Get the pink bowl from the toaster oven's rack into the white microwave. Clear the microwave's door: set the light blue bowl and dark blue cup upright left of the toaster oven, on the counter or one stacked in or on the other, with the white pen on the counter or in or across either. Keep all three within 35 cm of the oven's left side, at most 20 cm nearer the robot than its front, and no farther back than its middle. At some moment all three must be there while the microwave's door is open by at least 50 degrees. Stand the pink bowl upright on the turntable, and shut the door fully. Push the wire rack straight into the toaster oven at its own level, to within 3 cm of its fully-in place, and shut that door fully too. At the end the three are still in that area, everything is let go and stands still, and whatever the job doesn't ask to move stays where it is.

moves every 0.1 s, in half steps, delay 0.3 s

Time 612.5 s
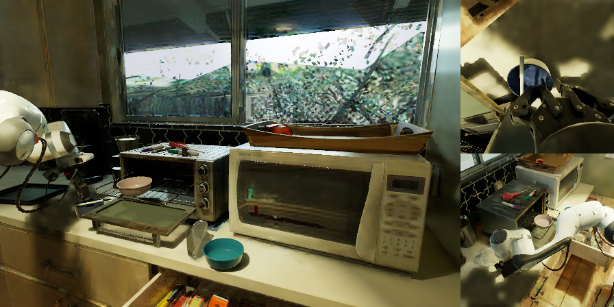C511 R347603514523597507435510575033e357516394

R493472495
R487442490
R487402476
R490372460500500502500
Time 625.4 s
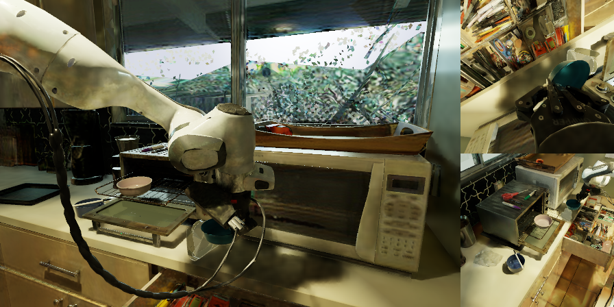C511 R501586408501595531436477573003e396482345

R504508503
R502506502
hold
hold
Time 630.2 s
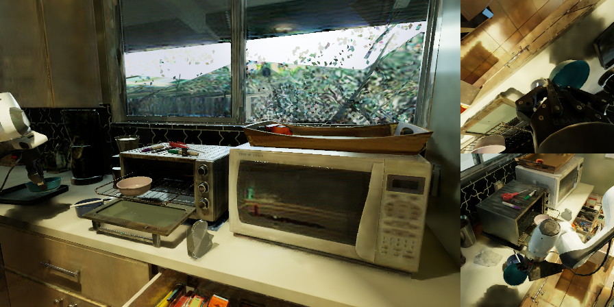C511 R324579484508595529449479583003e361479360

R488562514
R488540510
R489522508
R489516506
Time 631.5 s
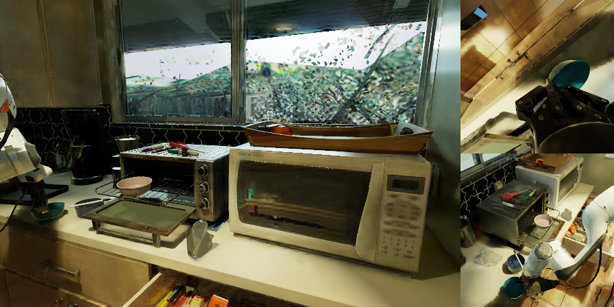C511 R322605487507595529450478584003e362489374

R499506496
R501506496
R501506496
R501506496
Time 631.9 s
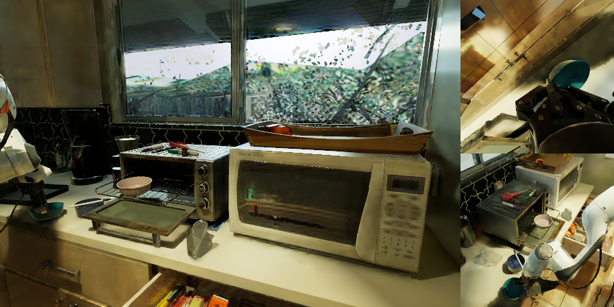C511 R321605488506595530450477584003e362489374

R501502496498500500527
R501498496498500500527
R501498496498500500525
R502492498500500498516
R504484501502500498507
R504480503
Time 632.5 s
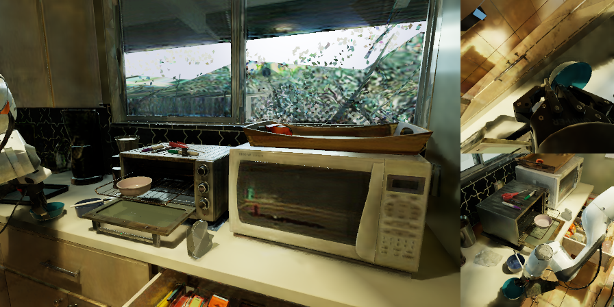C511 R321606487506595529450478584018e362490374

R504480503
R504480503
R504484501
R504490499
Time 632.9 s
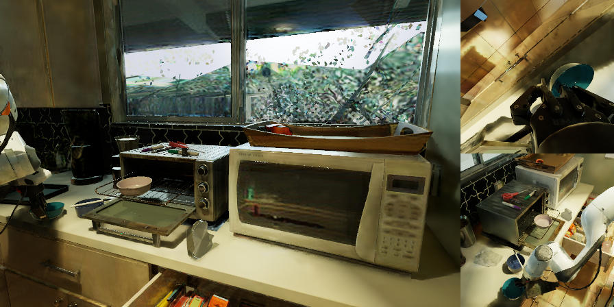C511 R320607487506596529450478584030e362490375

R503496496
R503502494
R503504494
R503504494
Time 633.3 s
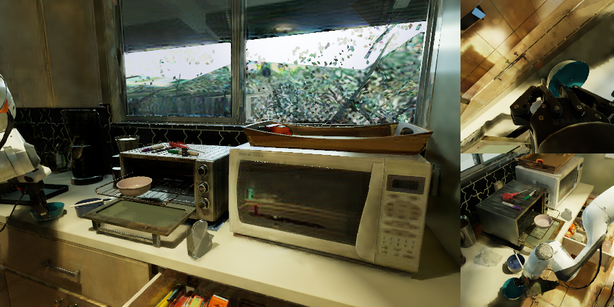C511 R321604488506595530450477583030e362489374

R503504494
R503502496
hold
hold
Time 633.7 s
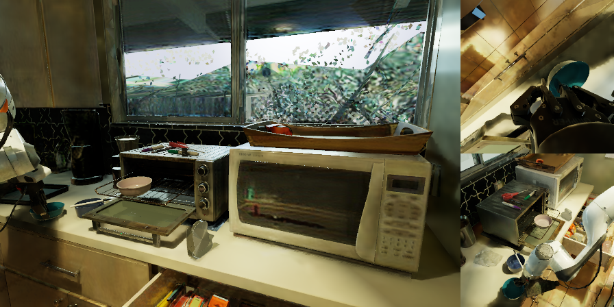C511 R321605487506595530450477583030e362489374

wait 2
Re529508508
Re556518516
Re581530524
R497506508499500506500e592544531
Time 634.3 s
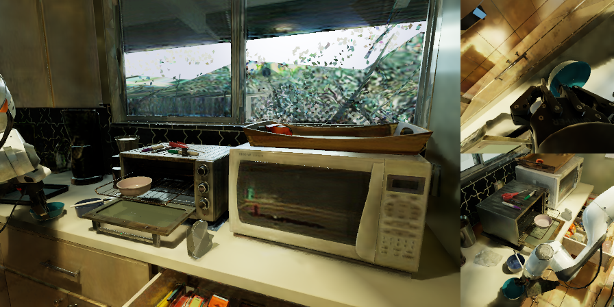C511 R321605487507595530450478584030e363489374

R494510511499500508500e598554536
R492508515499502508500e596564538
R491500517501502506500e594568536
R491494517e588570531
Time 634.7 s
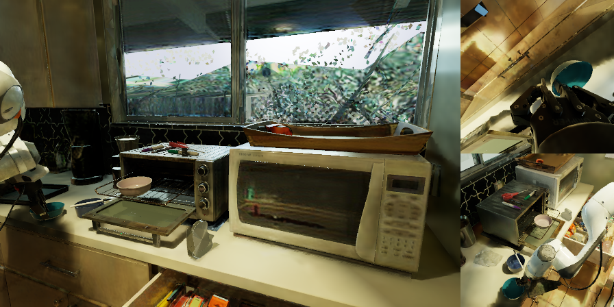C511 R322604485509595530449479583030e371491375

R494492511e568558522
R497492506
R500494500
R503492496
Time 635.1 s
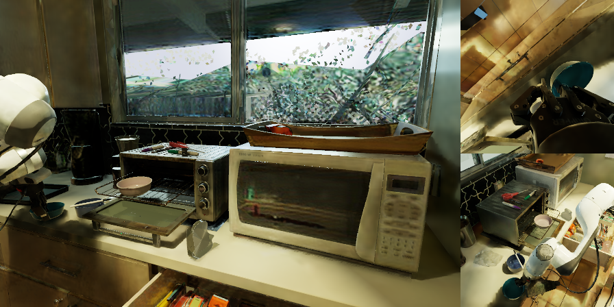C511 R321606487506595529450478584030e384500379

R505490495
R505490495
R507494495
R509498495
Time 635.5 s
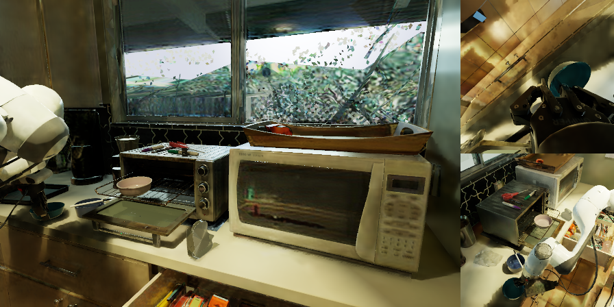C511 R320606488505596529451477584030e388505381

R511498495
R509498495
R505498495
R503498496
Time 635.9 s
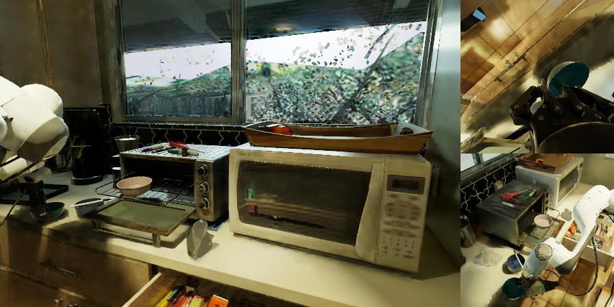C511 R320605488506595530450477584030e388505381

hold
hold
hold
hold
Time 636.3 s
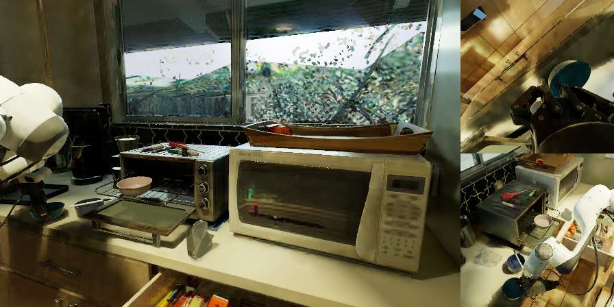C511 R321605487506595530450477584030e388504381

hold
hold
hold
hold
hold
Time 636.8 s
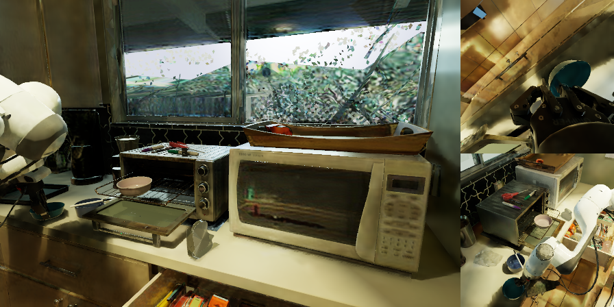C511 R321605487507595530450477584030e388504381

R496500501
R495472493
R494444485
R499404476499502496500
R509374467499502492500
R532346460499504480500
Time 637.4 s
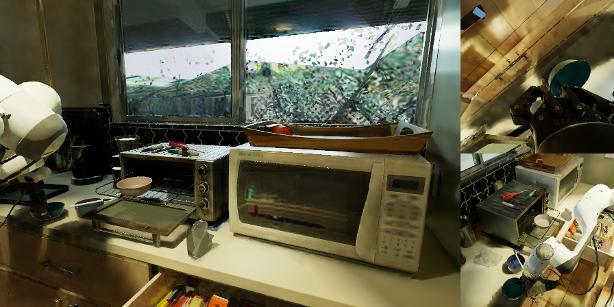C511 R321604487507595530450477584030e388503380

R549328456500506472500
R574330452501508468500
R591334446501508464500
R616364440501508464500
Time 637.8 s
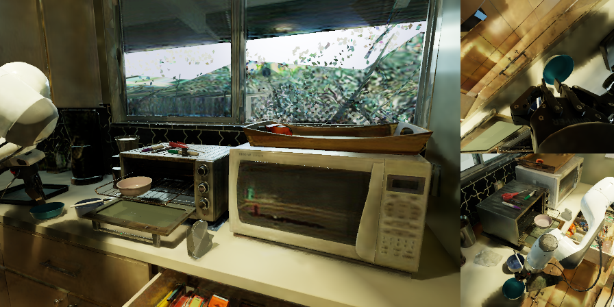C511 R321586485510594531453477585030e387495373

R635388435499508464500
R658424428499508465500
R671448424499510467500
R679472421498508469500
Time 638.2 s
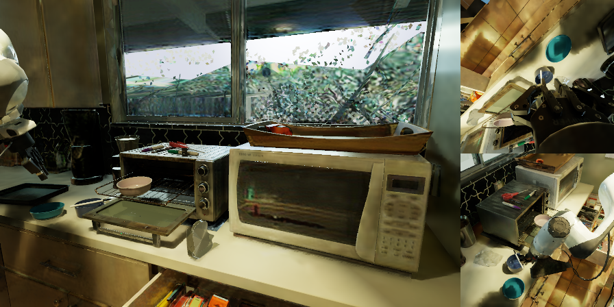C511 R332562479525591533455481587030e383483359

R683482425500506470500
R680482429502504474500
R674476430505504479500
R671468432507504481500
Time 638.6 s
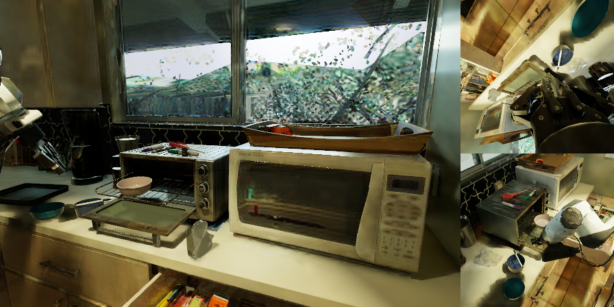C511 R357556468543585530458489590030e385477344

R669464433509506481500
R667460433511506481500
R667458433511506481500
R669456433513506480500
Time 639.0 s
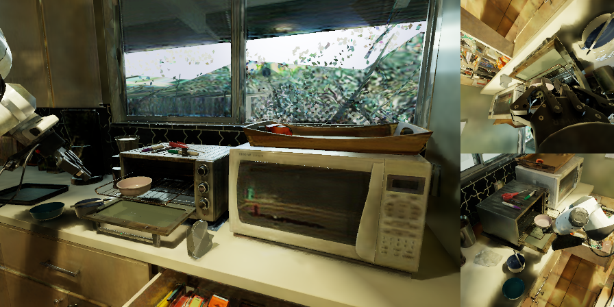C511 R384559457558577527461497592030e395478333

R671454434513506480500
R673454434511506477500
R675452434511506477500
R677452439510506475500
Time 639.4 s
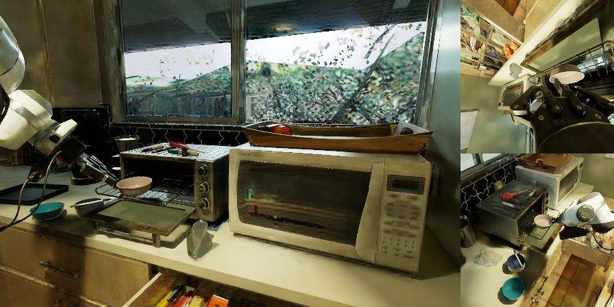C511 R410559446568569525466499594030e404482320

R680456441510506475500
R682460445509506477500
R683462450511504479500
R684464454510502485500
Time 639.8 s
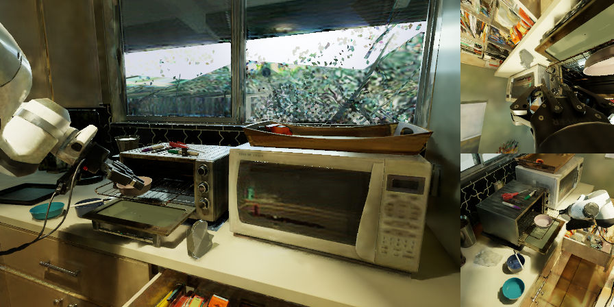C511 R436559436577559523470501595030e408486308

R686464456509500491500
R690462459507500497500
R695458461507498497500
R699458464507498497500
